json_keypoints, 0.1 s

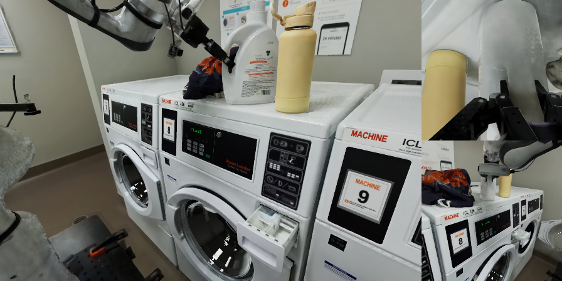R 632 -27 127, 54 -51 -67, 69 72 1, 32. Camera 69 -468 168, 66 64 -40, 68 -73 -5
{"arm": {"points": [567.0, 35.2, 207.4, 613.5, -45.3, 127.2, 649.7, -7.8, 127.5]}}

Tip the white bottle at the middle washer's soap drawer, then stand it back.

{"arm": {"points": [561.8, 37.7, 221.2, 619.4, -31.3, 141.0, 633.3, -16.9, 141.1]}}
